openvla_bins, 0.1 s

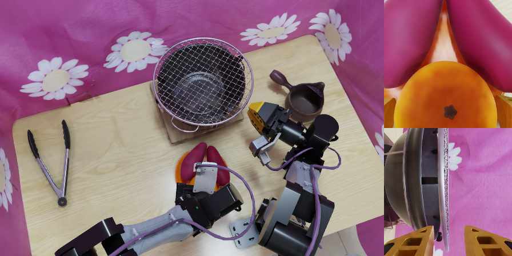R 154 -44 978, -83 -51 22, 0 -39 -92, 23. L 30 165 1052, 5 -23 97, 100 9 -2, 84. Camera 1078, 0 -36 -93

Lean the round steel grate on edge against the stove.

128 128 128 128 128 128 61 128 128 128 128 128 128 230
